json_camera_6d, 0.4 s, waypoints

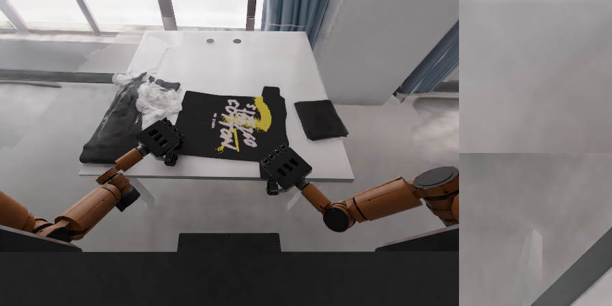R 181 97 869, 5 45 89, -3 89 -45, 0, tips -98 -83 140, -88 -97 129, -43 -76 99, -37 -90 42, -18 -109 36. L -249 -13 935, -4 45 89, 10 -89 45, 0, tips -96 84 138, -87 97 129, -43 79 109, -37 91 43, -18 109 35. Base. Head 0 58. Camera 794, 0 -53 -85
{"right": {"position": [0.181, 0.097, 0.869], "rotation": [0.999, 0.002, -0.054, -0.027, 0.891, -0.453], "gripper": 0.000, "thumb": [-0.098, -0.083, 0.140], "index": [-0.088, -0.097, 0.129], "middle": [-0.043, -0.076, 0.099], "ring": [-0.037, -0.090, 0.042], "little": [-0.018, -0.109, 0.036]}, "left": {"position": [-0.249, -0.013, 0.935], "rotation": [-0.994, -0.112, 0.010, 0.105, -0.886, 0.451], "gripper": 0.000, "thumb": [-0.096, 0.084, 0.138], "index": [-0.087, 0.097, 0.129], "middle": [-0.043, 0.079, 0.109], "ring": [-0.037, 0.091, 0.043], "little": [-0.018, 0.109, 0.035]}, "base": [0.000, 0.000, 0.000], "head": [0.000, 1.011]}

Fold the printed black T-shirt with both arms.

{"right": {"position": [0.186, 0.091, 0.831], "rotation": [0.998, -0.004, -0.057, -0.023, 0.880, -0.474], "gripper": 0.000, "thumb": [-0.098, -0.082, 0.140], "index": [-0.088, -0.097, 0.129], "middle": [-0.043, -0.076, 0.099], "ring": [-0.037, -0.090, 0.042], "little": [-0.019, -0.109, 0.035]}, "left": {"position": [-0.244, -0.010, 0.910], "rotation": [-0.995, -0.101, 0.010, 0.094, -0.880, 0.466], "gripper": 0.000, "thumb": [-0.097, 0.084, 0.139], "index": [-0.087, 0.097, 0.129], "middle": [-0.043, 0.080, 0.109], "ring": [-0.037, 0.091, 0.042], "little": [-0.018, 0.109, 0.035]}, "base": [0.000, 0.000, 0.000], "head": [0.000, 1.012]}
